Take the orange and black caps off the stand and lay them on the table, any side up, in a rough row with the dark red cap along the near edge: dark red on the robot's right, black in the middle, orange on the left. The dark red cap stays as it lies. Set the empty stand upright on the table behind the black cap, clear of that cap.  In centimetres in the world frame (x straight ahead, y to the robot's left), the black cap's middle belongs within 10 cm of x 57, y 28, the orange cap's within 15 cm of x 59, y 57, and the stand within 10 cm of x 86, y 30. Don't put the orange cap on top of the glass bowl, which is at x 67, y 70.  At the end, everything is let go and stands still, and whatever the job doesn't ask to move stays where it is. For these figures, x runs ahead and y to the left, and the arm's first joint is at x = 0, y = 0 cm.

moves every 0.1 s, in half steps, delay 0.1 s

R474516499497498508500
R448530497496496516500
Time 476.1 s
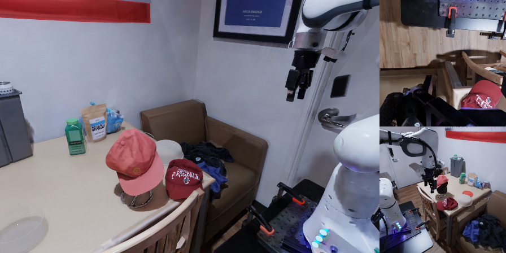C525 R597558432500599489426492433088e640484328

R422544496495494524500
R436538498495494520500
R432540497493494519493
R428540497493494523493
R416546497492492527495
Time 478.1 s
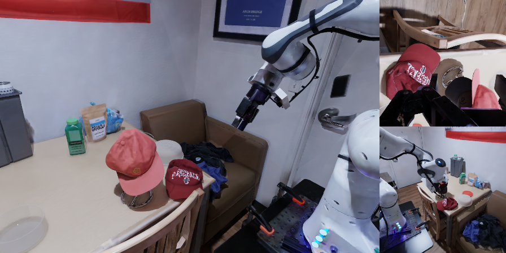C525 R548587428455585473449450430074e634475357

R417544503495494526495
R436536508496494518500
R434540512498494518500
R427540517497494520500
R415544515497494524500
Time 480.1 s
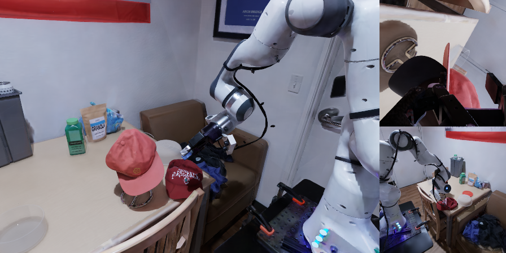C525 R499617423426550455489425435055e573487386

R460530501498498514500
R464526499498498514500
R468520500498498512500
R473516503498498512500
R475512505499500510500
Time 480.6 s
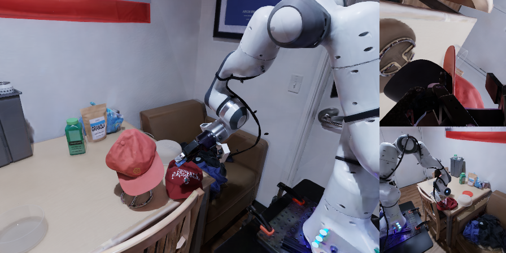C525 R494623421424546454494424435055e566493389

R477510505499500510500
R477508503499500510500
R477508503499498510500
R481504504499500510500
R483500506499500508500
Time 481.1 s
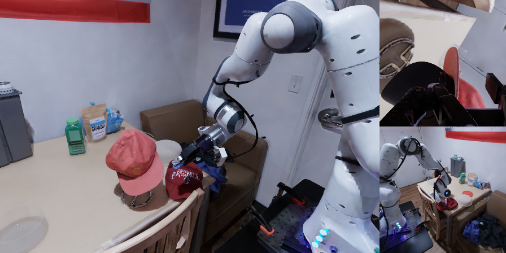C525 R492625420423544453496423436055e564496390

R487498508499500506500
R489494509499500506500
R489492509499500506500
R489492507499500506500
R491496507
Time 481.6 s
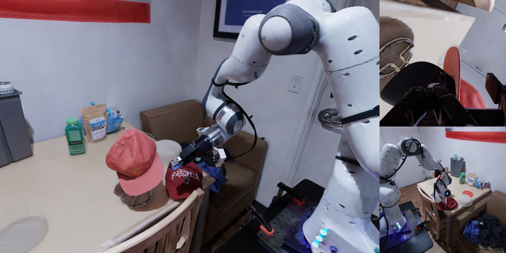C525 R491626420423543453497423436055e563497391

R496498503
hold
hold
hold
hold
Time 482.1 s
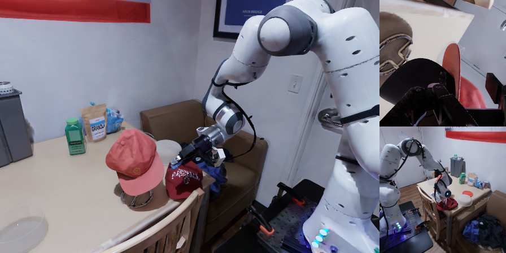C525 R490625421422541452498423436055e562498391

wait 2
R481510487
R465520477
R450530467500502500500
R448540465
R461538475
R466534479503500494500
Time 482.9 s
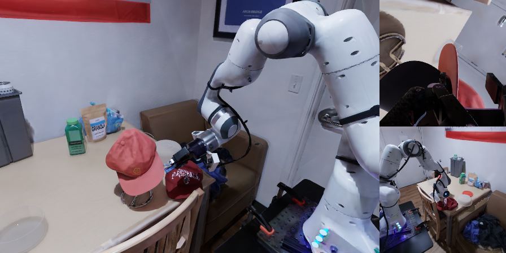C525 R483628416421538452500422438055e560500391

R472530486505500495500
R473526488505500495500
R481522491505500495500
R483520492505500495500
R485520494505500495500
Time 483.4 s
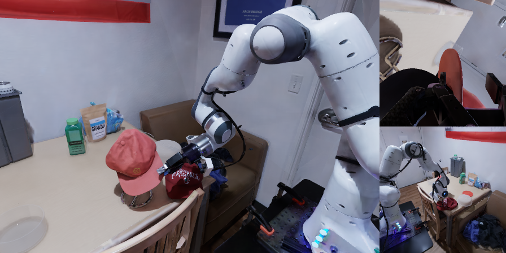C525 R478631413421538452500422438055e557502391

R485520492505500495500
R483520492505500495500
R483520490505500495500
R485520492505500495500
R491518495505500495460
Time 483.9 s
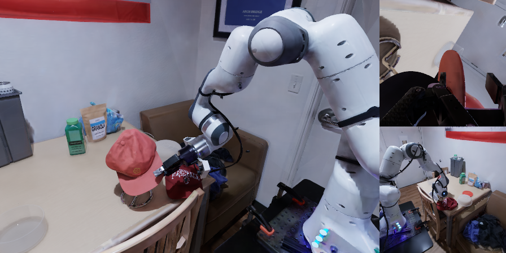C525 R475632412421538452500422438055e556503390

R494516497505500495460
R498514500505500495460
R500512500505502495460
R498508500503500494469
R500504498503500496479
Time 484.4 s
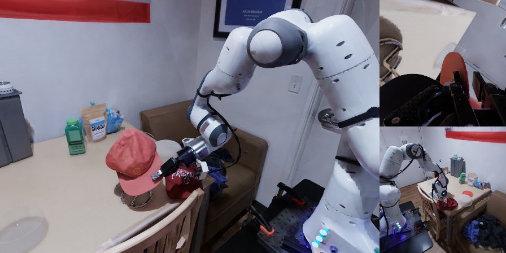C525 R474634411421539453499422437017e555504390

R500502500500500498489
hold
hold
hold
hold
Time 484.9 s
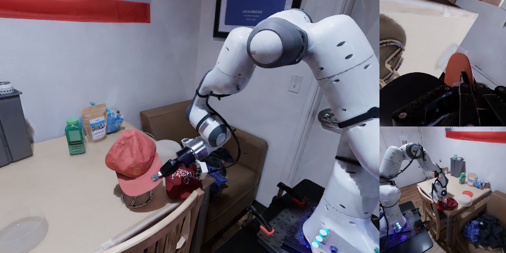C525 R474634411422541453498423436002e555504389

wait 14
R493474493
R485450488
R474412482
R467378476
R466356469
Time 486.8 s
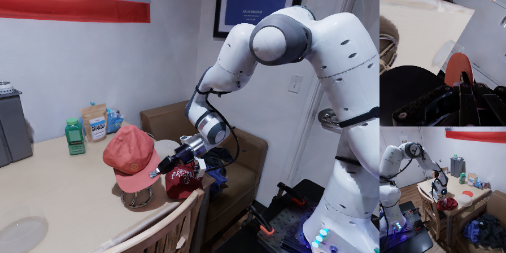C525 R470626411421539453499422438002e558500387

R470346464
R475342460504500497499
R479344461504502497499
R494392469
R507438477
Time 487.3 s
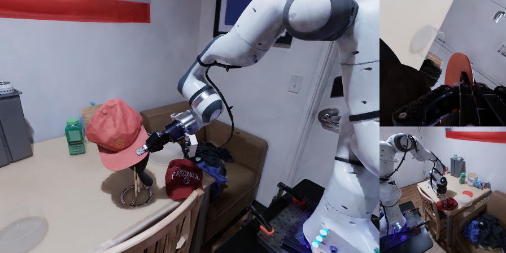C525 R461599406421538453499422438002e568488380

R518480484
R522504489503500494499
R519510490503500494499
R513504494
R505494495
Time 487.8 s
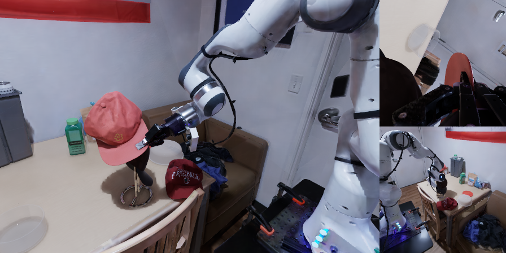C525 R463597405421541453497422437002e573484377

R501490496
R498490498
R500496500
hold
R501504504
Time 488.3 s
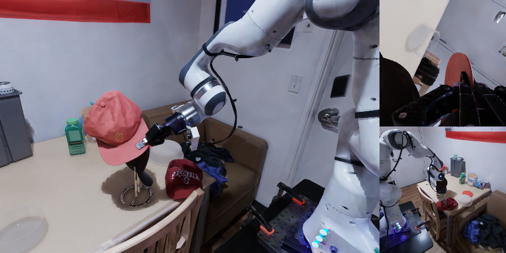C525 R463596404421541453498423436002e574484377

R499504504
R497502504
R498502502
hold
hold
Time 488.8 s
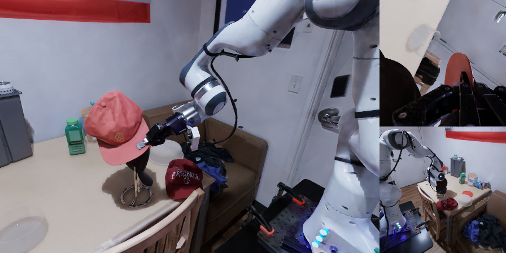C525 R463596404421541454497423437002e575483377

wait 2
R487498492508500487499
R478494485518500472499
R465486477525502461499
R456472468530504457499
R454464464530506457499
R458468466530506457499
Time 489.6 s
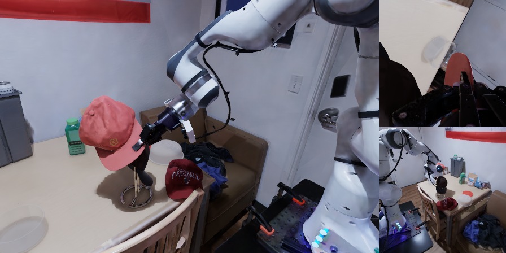C525 R460596401432561459483433428002e576482373

R461474473530506457499
R463478477528506457499
R460482479528508457499
R460482479528508457499
R458486480530508457499
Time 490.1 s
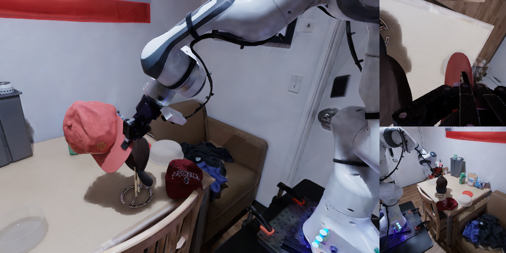C525 R454591394456586475463458417002e576481366

R456490482530508457499
R456506482530508457499
R458520484532508458499
R457542486533508460499
R457558486537508464499
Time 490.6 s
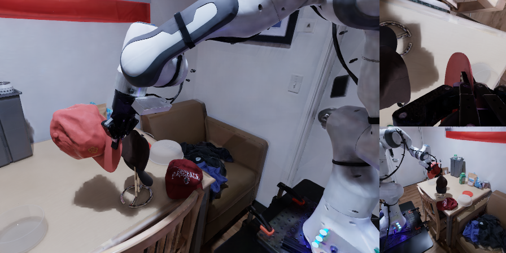C525 R449590390478597495453485413002e569485360

R459578487538508469499
R463590487540508473499
R471576492531506480499
R474578495530504486499
R476578499530504488499
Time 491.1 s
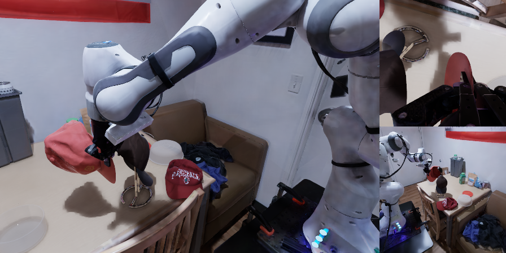C525 R444605386493599515449509415002e557494352

R478582499534504490499
R480560499525502493499
R476566497527502495499
R474570497529502496499
R474580499533502496499
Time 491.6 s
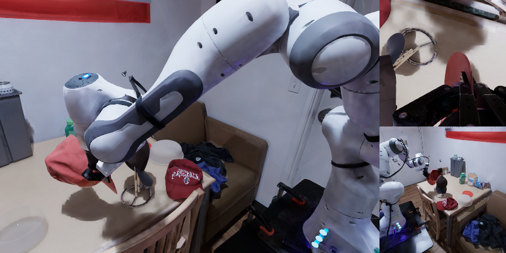C525 R444617385499596528448523418002e550503346

R474570497529500498499
R472576494529500498499
R472578496531500498499
R472582496533502496499
R474568499529500498499
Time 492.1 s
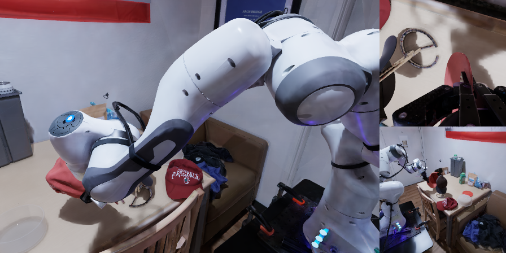C525 R442634384502590543447538424002e544516339

R472572496531500496499
R474570499531502496499
R476568499531502496499
R478556497527500495499
R480548501521500497499
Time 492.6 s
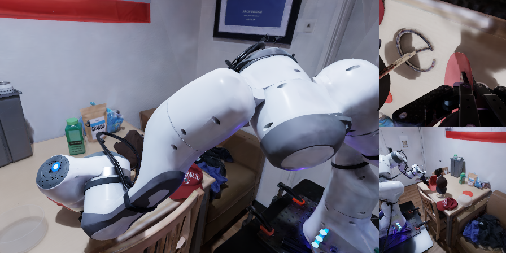C525 R440647383505584554447548430002e539529334

R483536504517500496499
R485526506512500498499
R487516506510500497499
R489512505508500499499
R491512505506500499499
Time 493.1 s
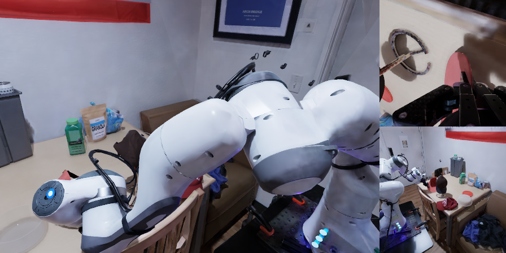C525 R439655384505581559447552433002e537538333

R491512505506500499499
R491514507
R493520507
R493524509
R493522509504498499540
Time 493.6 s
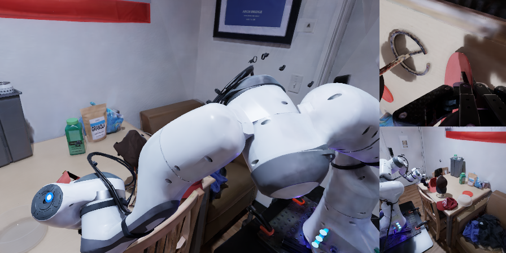C525 R439656384506580560447553434002e537540333

R493522509504498499540
R493522509504498499540
R491514505502498498539
R488506498502498500530
R488502496502498500520
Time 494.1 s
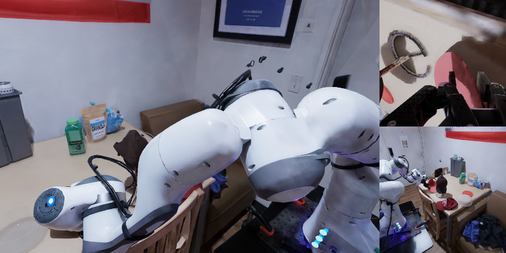C525 R439659385506579560447554435043e536542333

R491500495502498500511
R496502497
hold
R504500503
R504498503
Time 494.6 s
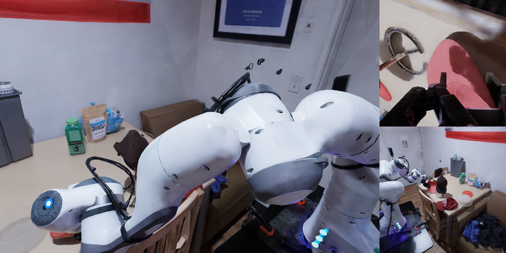C525 R438659384505579561447554434054e536544333

R504496503
R504496501
R504498499
R504500497
R504500497
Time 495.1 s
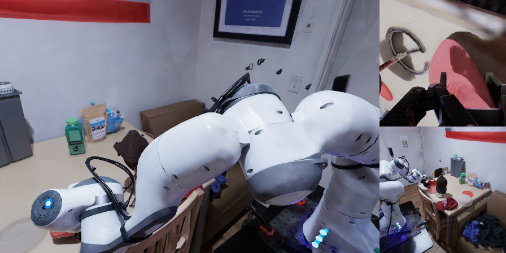C525 R438659385506579561447554435054e536544333

R503500496
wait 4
R501468480
R499438458
R501418450500504502500
R503410448499510504500
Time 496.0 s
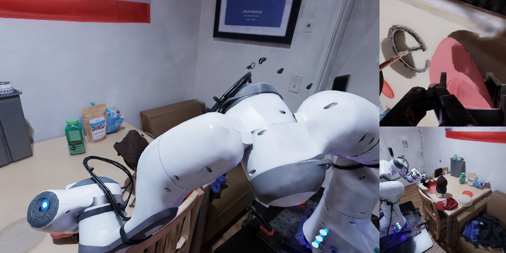C525 R437654382505578562448555435054e537542332

R511430477501524510500
R519456507502534516500
R524480531505542523500
R524496546507546525500
R524502548507548525500
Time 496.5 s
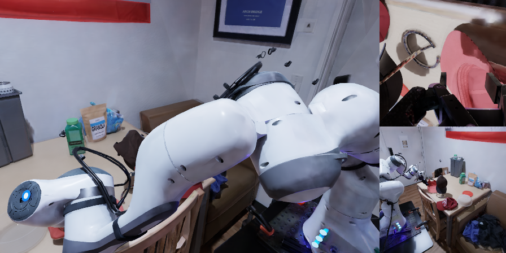C525 R438645380509577563434552446054e538538329

R522504547509548525500
R518506547509548525495
R514506548511548528495
R510506548511548528495
R508506547511546528500
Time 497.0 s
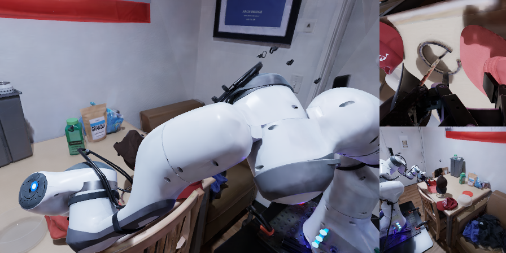C525 R442645389516575564414542472048e538540330

R506506547509546527500
R504506549509548527500
R504506549509548527500
R503506551509548527500
R503508551511548528500
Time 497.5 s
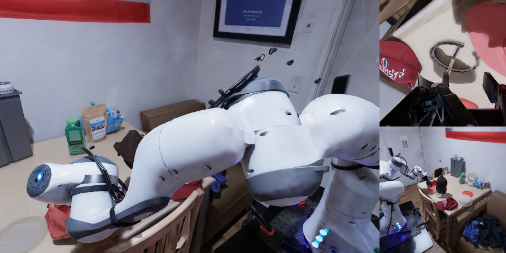C525 R446644399524574564404527505048e536543333

R504508549511548528500
R502508547509546527500
R501508540507540523500
R499508536505534521500
R497506524504524515500
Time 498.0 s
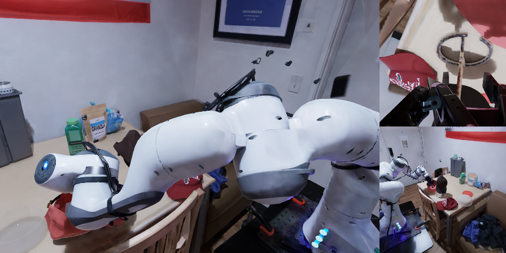C525 R448645406529574561405512530048e535546336

R495506520502520512495
R496506518503518510495
R495506520502520512500
R497506524502520512500
R497506526502520512500
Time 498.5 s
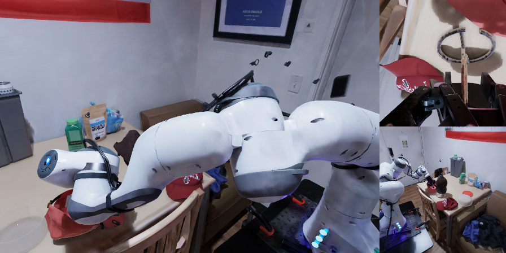C525 R449645409531574560409505541043e534547338

R497506522501516508500
R494506515501510506500
R493506509499506504500
R493506505
R493504505
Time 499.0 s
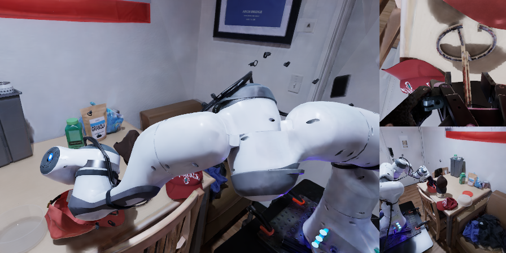C525 R449645411532574559412501547043e533548340

R493504505
R493504505
R496504503
R498504502
R500504498
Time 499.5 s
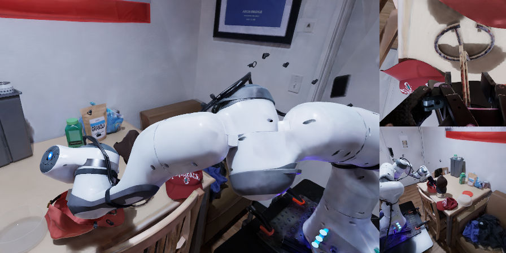C525 R448645413532574559412500548043e533549341

R501504496
R501502494
hold
hold
hold
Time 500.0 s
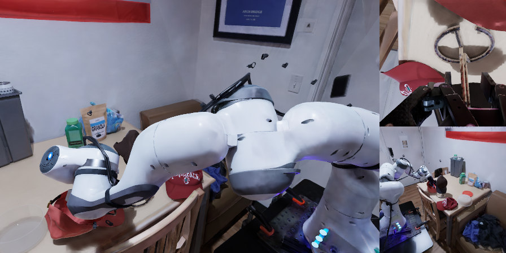C525 R448646412532575558413500548043e533549342

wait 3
R509512521
R517528543
R524542560
R525552568
R517544553
R515540542
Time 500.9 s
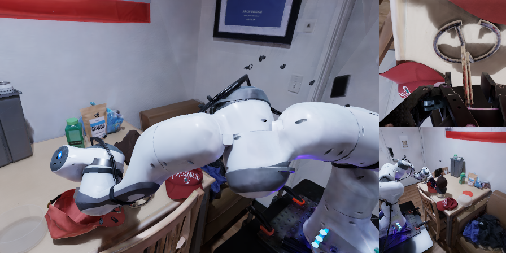C525 R452651419534575557414500551043e532550344

R510534532500494500500
R509530525500494500500
R506524519500494500500
R504522519500492502500
R504520519500492502500
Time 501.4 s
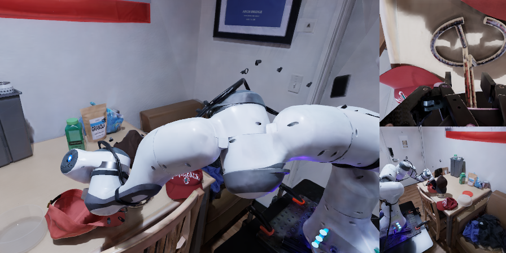C525 R454656424535575557414501551043e532553347

R504520519500494502500
R506520519500494500500
R506520519500494500500
R506520519500494500500
R502518516500494500500
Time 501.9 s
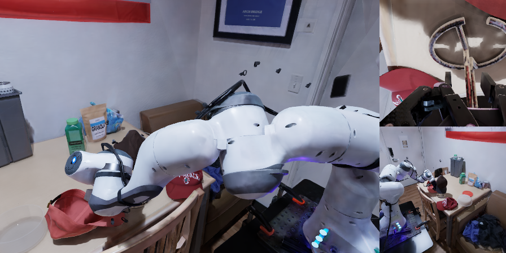C525 R455659426534575557414500551043e532554347

R500514512500494500460
R497510510500492502460
R495506507500492502461
R495504507500494502471
R501504506500494500481
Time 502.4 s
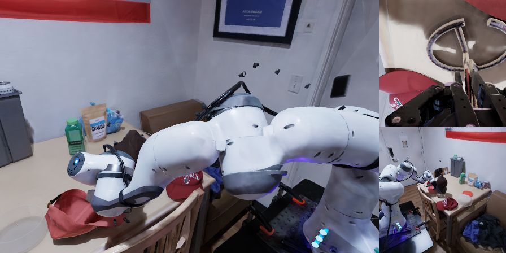C525 R455661427533575557414500550015e532555348

R503502504500496500491
R503502504500496500492
R504502503500498500492
R504502503
R504502503
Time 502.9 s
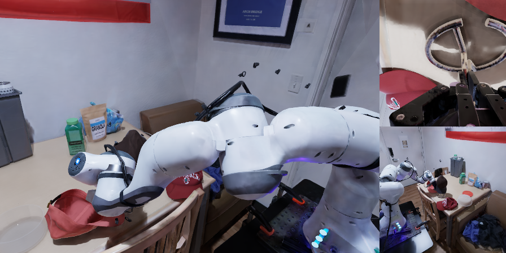C525 R455661428532575558413500549009e532555348

R504502501
R504502501
R504502501
R504502501
R504502501
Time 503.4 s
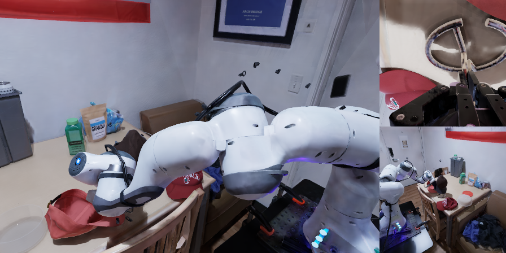C525 R455661428532575558412500548009e532555348

R504502501
R504502501
R504502501
R504502501
R504502501
R504502501
R504502501
R504502501
R504502501
R504502501
R494486511500500498492
R487470523500498498492
R472468545500484498492
R455466565502472500492
R445466582502460500492
R442466587504454499492
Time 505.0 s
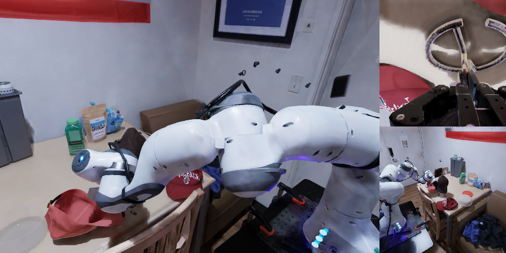C525 R451660434524576560407500538009e531554350

R442466587504450499492
R441466583504450499492
R439468581504450499492
R437470579502450498492
R435472580502448498492
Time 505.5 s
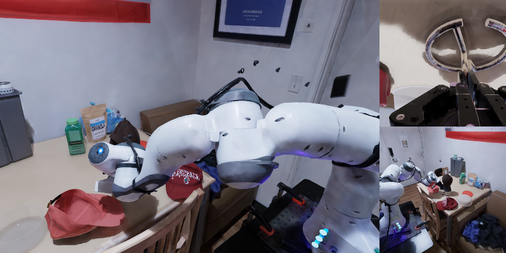C525 R443659449506575565400499510009e531555356

R433472580502448498492
R433472582502448498492
R429472581502450498492
R438470558502464500492
R438470556502466500492
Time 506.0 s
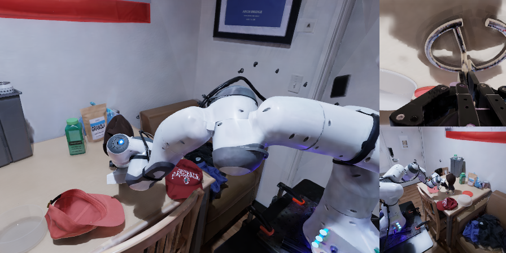C525 R435659462486576564402500478009e531555367

R437472548504468501492
R437474546504468503492
R446476539504476503492
R451484536504480503492
R456490531504484503492
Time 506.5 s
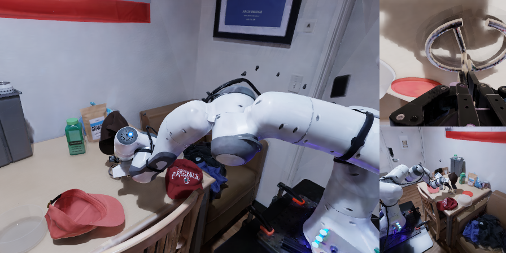C525 R430659470475576560408500461009e533558378

R456494527504486503492
R459490521504490503492
R463492519504492503492
R466492516506494503492
R470496514504496503492
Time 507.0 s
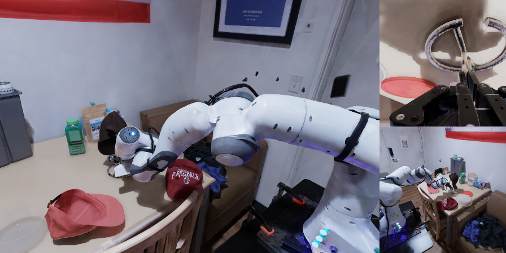C525 R427661473471576558410500456009e535562383

R472502512e516538532
R476502511
R481502510502500500534
R485502508502502500534
R487502506502504500533
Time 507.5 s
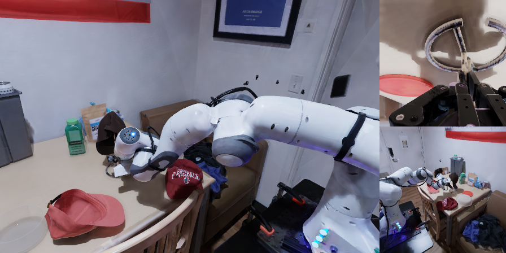C525 R425661473469575558412500453020e536564386

R489500507502504500523
R489498507502504500514
R487492506
R482486502
R480482497
